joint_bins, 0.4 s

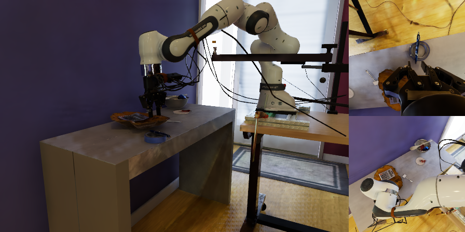R joints 81 55 -34 -77 33 120 57, 392 603 107, -6 -3 -100, 28 96 -4, 40. Camera -186 1512 336, 46 -86 -22, -88 -47 1

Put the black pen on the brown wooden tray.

116 161 132 193 125 88 153 121
